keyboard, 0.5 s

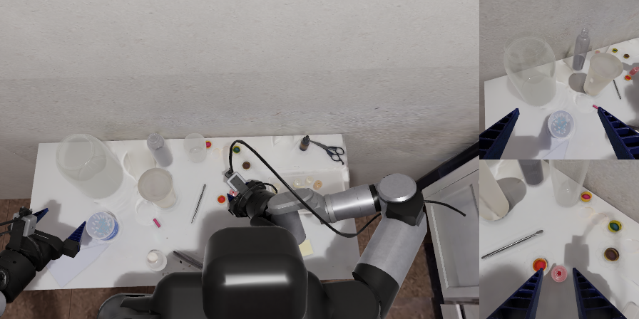R -23 1176 312, -51 71 48, 68 0 73, 39. L -435 973 188, 27 56 78, 95 -2 -32, 103. Camera 1254, 0 94 33, 100 0 0

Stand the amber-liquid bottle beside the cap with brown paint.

R> d29 f2 w2 l1 z2
